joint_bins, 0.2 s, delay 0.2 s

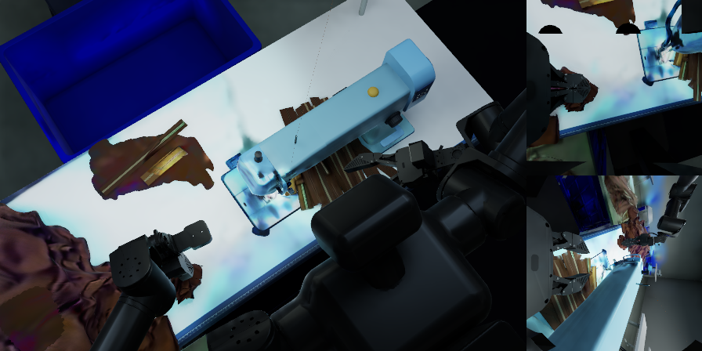R joints 31 -114 45 -136 -36 -38 -17, 229 -166 112, 43 75 -50, 87 -50 0, 54. L joints -53 81 -73 -137 3 42 -65, 289 253 38, -3 -16 -99, -98 20 -1, 0. Camera -49 268 1531, 27 -18 -95, -56 -83 0

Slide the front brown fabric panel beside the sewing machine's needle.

128 128 128 128 128 128 128 129 144 106 141 123 107 152 114 0
